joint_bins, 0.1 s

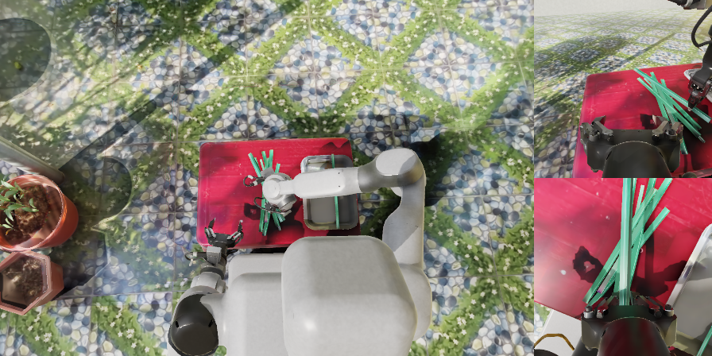R joints 14 76 -86 92 146 -27 58, 348 26 60, 0 0 -100, 45 -89 0, 19. L joints 113 -72 -27 -124 -12 16 -4, 300 205 114, 80 -12 -58, -15 -99 0, 88. Camera 47 56 1433, 29 0 -96, -2 -100 -1

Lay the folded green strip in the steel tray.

128 122 128 133 128 131 128 37 121 127 129 122 124 155 125 227
